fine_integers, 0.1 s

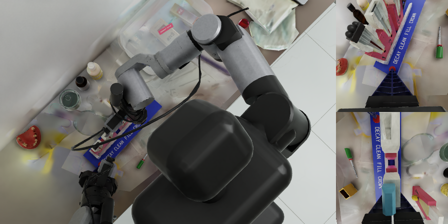R 331 -14 46, -2 25 -97, 100 8 0, 6. L 274 168 28, 51 -44 -74, -83 -46 -30, 0. Camera 55 67 1439, 14 -13 -98, -69 -72 0
33071,-1404,4568,-19977,-21654,-2563,570,27376,16810,2812,23682,-15824,10999,0

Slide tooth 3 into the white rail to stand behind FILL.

33050,-531,4628,-19975,-21652,-2591,544,27382,16814,2823,23680,-15827,11011,0
